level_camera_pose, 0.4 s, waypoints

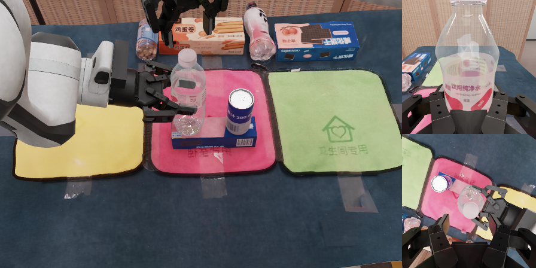R -21 477 485, 0 100 -1, -91 0 -42, 60. L -24 649 484, 96 27 3, 4 -1 -100, 54. Camera 813, 0 85 52, 100 0 0
R495619371500600499409500458060 L494662371596527503504499400054

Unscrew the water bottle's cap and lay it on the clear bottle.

R494630371500600499409499458060 L494662371596527504504500400014
